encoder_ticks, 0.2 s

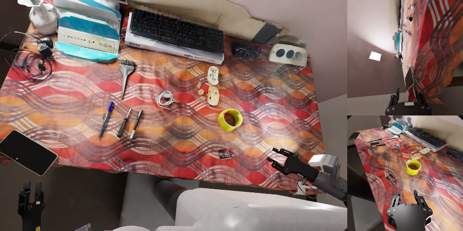R joints -12 116 -66 -118 52 -47 7, 215 -290 115, 47 67 -58, 82 -58 0, 39. L joints 62 2 -41 -75 76 -37 58, 24 509 41, 94 33 -13, -11 -10 -99, 44. Camera 115 236 695, 30 -19 -93, 11 -97 23
1916,3369,1298,702,2634,1518,2123,39,2753,2072,1585,1200,2918,1623,2703,44

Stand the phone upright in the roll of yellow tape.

1916,3369,1298,702,2634,1518,2123,40,2640,2097,1620,1339,2982,1694,2828,44
